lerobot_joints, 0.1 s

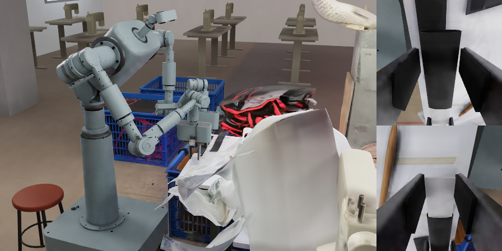R joints -14 91 40 -95 29 108 144, 339 -13 54, -2 13 -99, -100 -8 1, 33. L joints -138 -99 141 -119 -1 120 -147, 327 127 53, 1 -14 -99, 100 8 0, 44. Camera 902 -1682 850, -32 88 -34, 94 34 0
{"right_j1.pos": -14.0, "right_j2.pos": 91.5, "right_j3.pos": 39.7, "right_j4.pos": -95.2, "right_j5.pos": 29.3, "right_j6.pos": 108.4, "right_j7.pos": 144.2, "right_grip.pos": 38, "left_j1.pos": -137.7, "left_j2.pos": -98.6, "left_j3.pos": 141.4, "left_j4.pos": -118.7, "left_j5.pos": -0.8, "left_j6.pos": 119.9, "left_j7.pos": -146.9, "left_grip.pos": 50}

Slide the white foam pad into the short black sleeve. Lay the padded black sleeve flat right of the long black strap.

{"right_j1.pos": -13.8, "right_j2.pos": 94.0, "right_j3.pos": 38.9, "right_j4.pos": -92.7, "right_j5.pos": 28.1, "right_j6.pos": 107.7, "right_j7.pos": 144.7, "right_grip.pos": 31, "left_j1.pos": -137.7, "left_j2.pos": -98.6, "left_j3.pos": 141.4, "left_j4.pos": -118.7, "left_j5.pos": -0.8, "left_j6.pos": 119.9, "left_j7.pos": -146.8, "left_grip.pos": 37}
